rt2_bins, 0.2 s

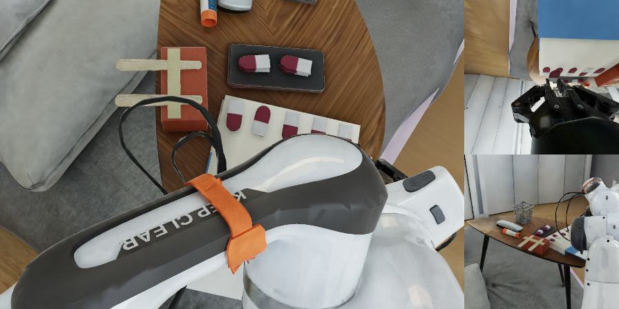R 482 -640 52, 67 -2 -74, 8 100 4, 25. Camera 299 -480 629, 27 0 -96, 10 -99 3

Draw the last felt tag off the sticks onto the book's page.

0 128 128 129 128 128 128 255
